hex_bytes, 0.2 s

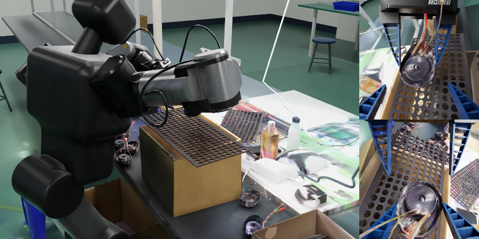R 51 505 1342, -21 71 67, 71 -36 60, 66. L 7 497 1393, 67 45 -59, -74 31 -60, 94. Camera 844, 0 38 92, 100 0 0

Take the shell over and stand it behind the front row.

800800800800800800C1E8147FC8A480A7FB7FA29A
